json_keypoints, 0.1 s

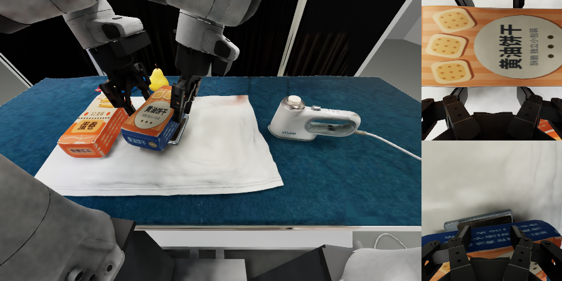R 315 131 78, -20 26 -94, -96 12 24, 53. L 328 248 78, -5 -24 -97, -99 12 3, 67. Camera -23 12 331, 69 9 -72, 13 -99 0
{"right": {"points": [338.6, 99.0, 191.4, 350.0, 126.3, 69.4, 279.2, 134.7, 86.8]}, "left": {"points": [334.2, 276.9, 194.0, 284.3, 253.6, 78.8, 370.9, 243.2, 76.4]}}

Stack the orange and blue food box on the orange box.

{"right": {"points": [338.9, 106.6, 218.0, 351.0, 135.8, 96.6, 280.1, 144.6, 113.9]}, "left": {"points": [332.0, 270.6, 215.5, 280.3, 246.5, 101.3, 366.7, 235.5, 97.8]}}
